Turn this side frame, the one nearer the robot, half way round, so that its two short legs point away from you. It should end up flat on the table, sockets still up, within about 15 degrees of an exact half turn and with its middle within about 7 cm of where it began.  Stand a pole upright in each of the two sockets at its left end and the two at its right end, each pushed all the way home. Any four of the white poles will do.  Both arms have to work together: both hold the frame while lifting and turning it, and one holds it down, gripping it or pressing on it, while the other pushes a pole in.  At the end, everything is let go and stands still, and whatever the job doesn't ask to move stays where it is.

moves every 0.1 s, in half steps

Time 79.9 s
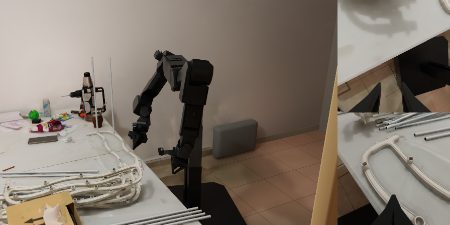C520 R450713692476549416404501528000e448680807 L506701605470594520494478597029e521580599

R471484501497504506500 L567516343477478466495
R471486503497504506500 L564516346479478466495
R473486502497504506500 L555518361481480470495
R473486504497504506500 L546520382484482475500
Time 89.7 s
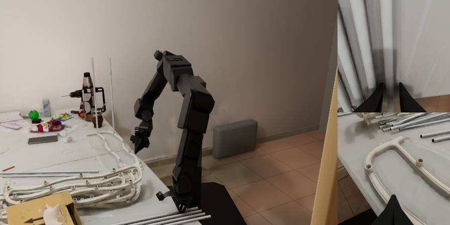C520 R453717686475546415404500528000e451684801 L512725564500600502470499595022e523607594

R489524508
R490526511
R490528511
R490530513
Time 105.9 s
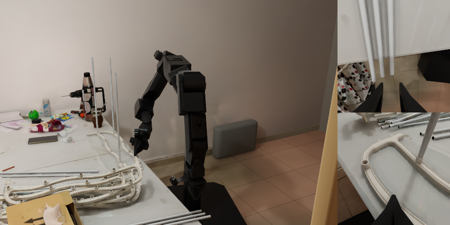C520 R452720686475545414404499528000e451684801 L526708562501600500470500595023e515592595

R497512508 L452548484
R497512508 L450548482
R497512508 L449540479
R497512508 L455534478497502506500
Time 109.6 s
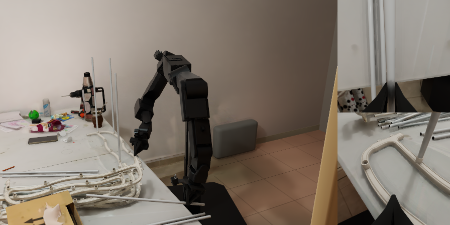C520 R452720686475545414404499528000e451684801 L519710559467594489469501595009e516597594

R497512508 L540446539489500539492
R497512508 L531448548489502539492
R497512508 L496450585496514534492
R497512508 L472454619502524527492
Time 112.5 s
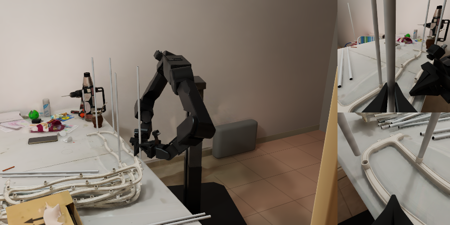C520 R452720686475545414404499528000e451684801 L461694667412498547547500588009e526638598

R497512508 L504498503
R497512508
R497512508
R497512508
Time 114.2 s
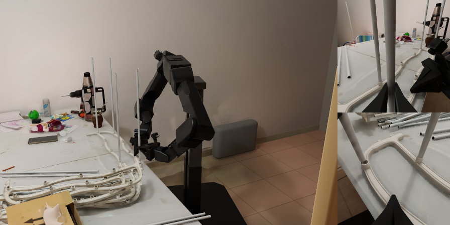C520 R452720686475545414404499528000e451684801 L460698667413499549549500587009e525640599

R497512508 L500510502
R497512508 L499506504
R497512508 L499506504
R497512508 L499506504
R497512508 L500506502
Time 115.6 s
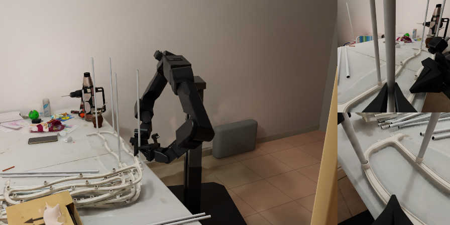C520 R452720686475545414404499528000e451684801 L460699668412497548548500588009e525642599

R497512508 L498526498
R497512508 L501530496
R497512508 L500526498
R497512508 L500524498
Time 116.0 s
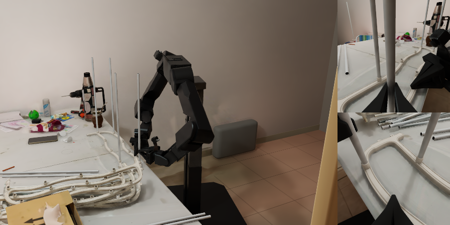C520 R452720686475544414404499528000e451684801 L460704668412497548548500588009e525645601

R497512508 L500518498
R497512508 L500510498
R497512508 L498510498
R497512508 L500510498
R497512508 L500510498
R497512508 L498510498
R497512508 L498510498
R497512508 L500510498
R497512508 L500510498
R497512508 L500510498
R497512508 L500510498
R497512508 L500510498
R497512508 L500510498
R497512508 L500510498498500498522
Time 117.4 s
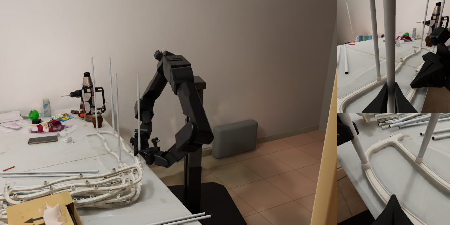C520 R452720686475545414404499528000e451684801 L460704668413497549549500587010e525646601

R497512508 L500510498498500498522
R497512508 L501508496498500498518
R497512508 L498492502
R497512508 L497490504
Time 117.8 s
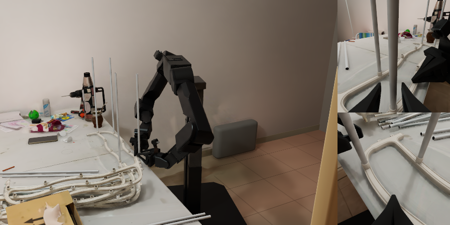C520 R452720686475545414404499528000e451684801 L460707667412499548548500588029e525646601

R497512508 L497490504
R497512508 L498492502
R497512508 L517482493
R497512508 L536476480
R497512508 L564472468498500498509
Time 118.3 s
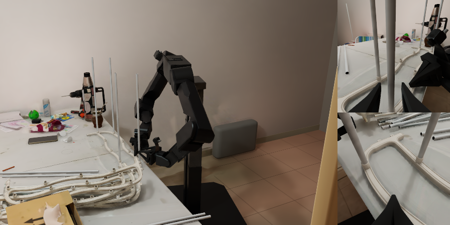C520 R452720686475544414404499528000e451684801 L463702666413495549549500587031e526643600

R497512508 L580472461497500495509
R497490508 L594462471499502494526
R497470508 L598452474499500494522
R506446513502498500514 L590456481499500494527
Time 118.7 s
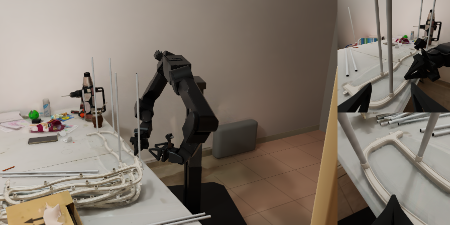C520 R452720688475549417404500529001e451684802 L480694660413496549549501587060e528631596

R510424514497498504509 L578462485499500494517
R538414529491496505540 L557472489499500494517
R565402537485494504533 L546480491499502494509
R574414545488494500540 L526488492499500496505
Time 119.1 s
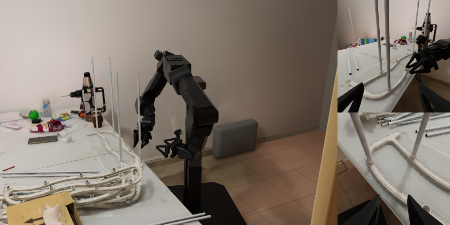C520 R457712697473551418405497530044e452682809 L489689658413496549549500587079e528625595

R576426541488494498529e539506547 L513498496
R559432524488494500530e531508532 L509500497
R542440517488498500518 L507500497
R520448503489498502508 L509500497
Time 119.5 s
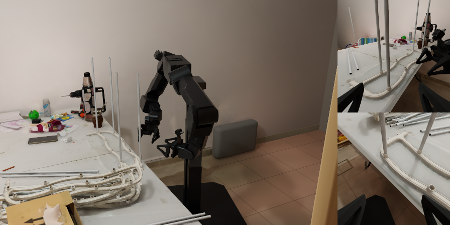C520 R466707704474551418404498529079e458683816 L490688658413497549549500587079e527624595

R513458494490496500500 L509500497
R508462489490496500500 L507500497
R506464491490498500500 L503500496
R506464491489498502500
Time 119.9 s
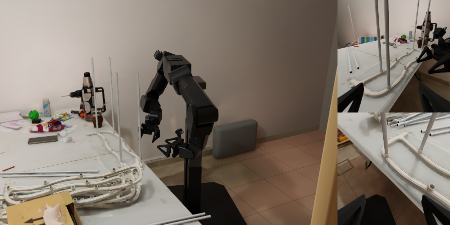C520 R467706705474550417404499529079e458683817 L490688658413498549549500587079e527623595

R506464491490498500500
R503474492494498501500
R499482494
R499488496
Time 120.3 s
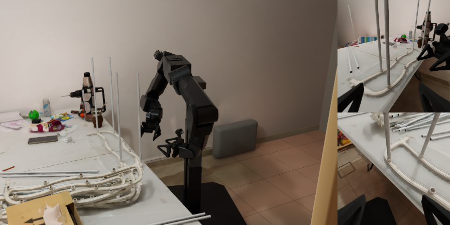C520 R468704704475548416404500528079e458683817 L491689658413498549549500587079e527623595

R499492496
R499494496
R498498498
hold
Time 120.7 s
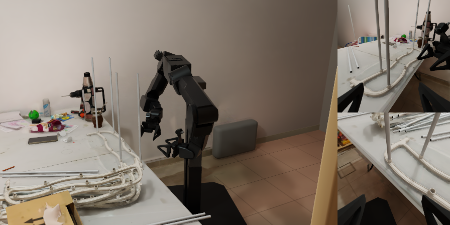C520 R468703704475548416404500528079e458683817 L491689658413498549549500587079e527623595

hold
hold
hold
hold
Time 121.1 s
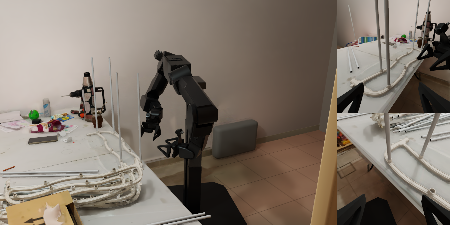C520 R468703704475548416404500528079e458683817 L491689658413498549549500587079e527623595

hold
hold
hold
hold
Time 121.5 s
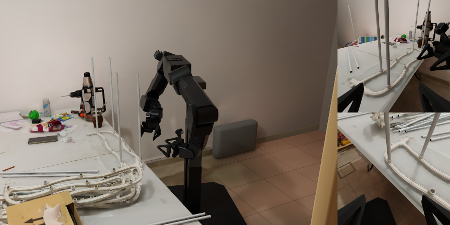C520 R468703704475548416404500528079e458683817 L491689658413498549549500587079e527623595

done
